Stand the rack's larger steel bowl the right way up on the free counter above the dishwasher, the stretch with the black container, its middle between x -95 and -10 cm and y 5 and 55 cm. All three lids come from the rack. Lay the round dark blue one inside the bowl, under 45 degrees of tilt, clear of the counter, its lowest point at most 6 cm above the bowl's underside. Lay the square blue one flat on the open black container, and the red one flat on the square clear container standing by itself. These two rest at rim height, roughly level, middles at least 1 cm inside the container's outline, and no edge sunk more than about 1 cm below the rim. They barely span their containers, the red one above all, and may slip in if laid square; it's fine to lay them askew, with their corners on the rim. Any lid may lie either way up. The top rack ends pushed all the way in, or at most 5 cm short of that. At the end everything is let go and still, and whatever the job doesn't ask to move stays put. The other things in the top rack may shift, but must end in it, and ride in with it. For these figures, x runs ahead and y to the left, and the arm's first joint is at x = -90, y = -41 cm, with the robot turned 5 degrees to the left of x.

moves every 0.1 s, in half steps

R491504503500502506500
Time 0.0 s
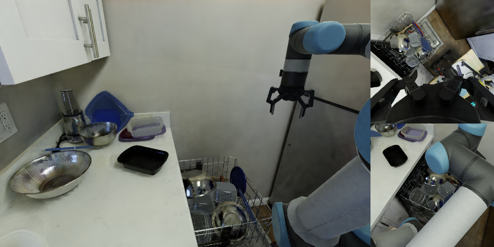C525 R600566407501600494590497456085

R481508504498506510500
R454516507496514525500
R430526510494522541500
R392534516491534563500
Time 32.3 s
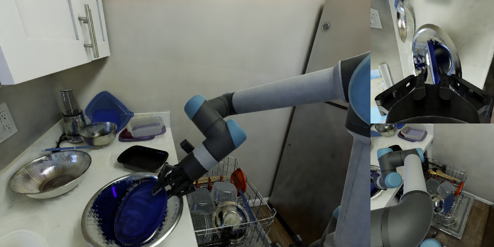C525 R486608353428567484566574512030

R518496502512498451500
R527478505510498461500
R546464517508498471500
R561456530506498478500
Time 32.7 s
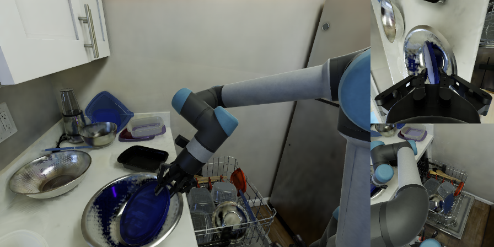C525 R489607354441580486578561515030

R583470562505498476508
R600486590505500473508
R611512616507500469508
R618532633508500465508
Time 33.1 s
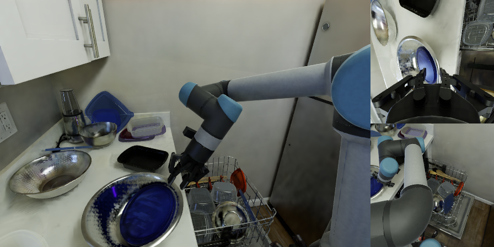C525 R500606363450586488584551516038

R622552649508500462500
R625568660509500459500
R624580666509500456500
R624586671509500456500
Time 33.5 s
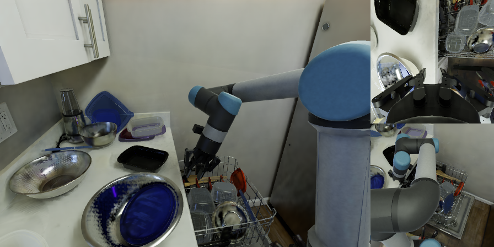C525 R515614382465593492592536518038

R623592673509500456500
R623594673509500456500
R623598673510500455500
R621600674510500455500
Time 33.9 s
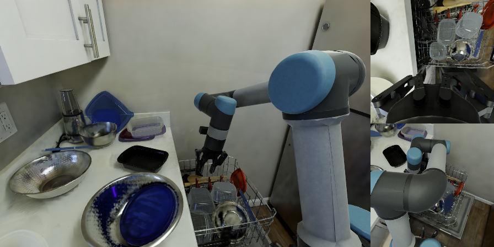C525 R529626403483598495597517519038

R617598670509500456500
R613598665509500456500
R613600665509500456500
R613602665509500456500
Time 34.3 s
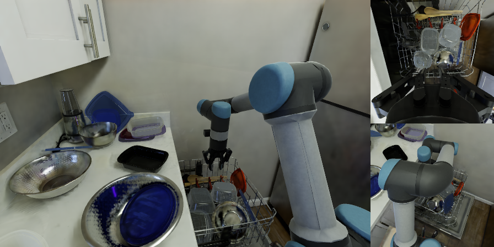C525 R543638423502600499598498519038

R614604670509500456500
R616606671510500455500
R616608671510500455500
R616610671510500455500
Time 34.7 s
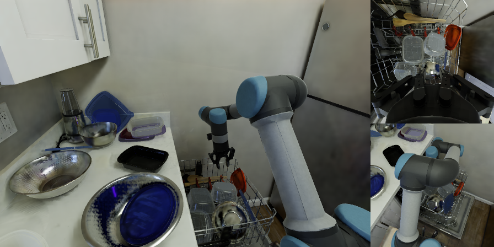C525 R557651443520598502596479518038

R614612670510500455500
R616614668510500455500
R613616663509500456500
R612614655510500458500
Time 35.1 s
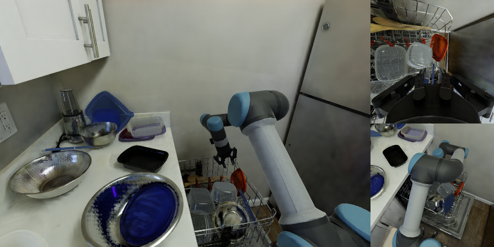C525 R571665463538592506591461517038

R607612641510500461500
R600608628508500462500
R581588602507500469500
R564570577505500476500
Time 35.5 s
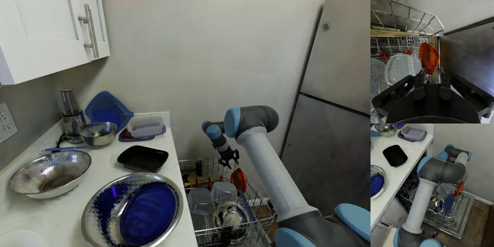C525 R583678478552585509583447515038

R541546550503500486500
R524526529503500492500
R512512516
R505506509
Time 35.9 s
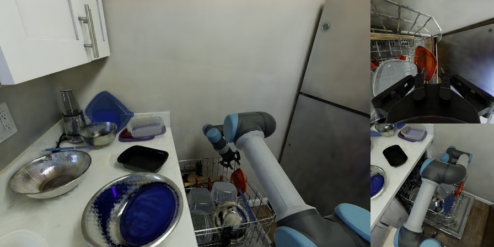C525 R587682483556582510581443515038

R503502506
R501500504
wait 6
R506508500499500501500
R515516502497500506500
